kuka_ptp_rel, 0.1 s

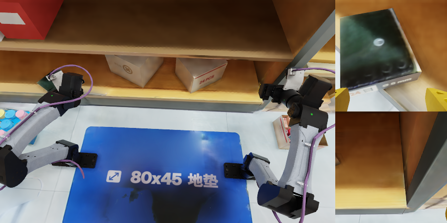R joints -18 51 63 -46 -16 -11, 272 -442 312, 85 1 -53, 2 -100 2, 93. L joints -15 58 42 -33 -47 -39, 275 451 196, 62 59 -51, 68 -73 -1, 63. Camera -195 -33 914, 47 2 -88, 7 -100 2

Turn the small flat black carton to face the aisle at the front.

L: PTP_REL {A1 -0.99, A2 2.87, A3 -0.10, A4 -0.52, A5 -2.38, A6 -4.60}
L: GRIP(62.5)
